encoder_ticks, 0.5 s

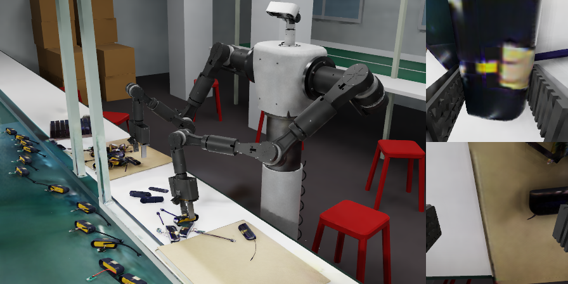R joints -69 74 101 -107 14 130 -6, 488 -442 88, 1 -1 -100, -2 -100 0, 80. L joints -132 -111 151 -51 -18 104 -60, 553 93 26, 0 28 -96, 2 -96 -28, 42. Camera 1337 1414 872, -53 -78 -34, -83 56 0
1268,2887,3194,834,2209,3522,1983,80,550,781,3769,1466,1839,3234,1363,42

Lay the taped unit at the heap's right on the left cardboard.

1267,2884,3197,834,2211,3522,1981,80,546,768,3769,1478,1840,3235,1362,0
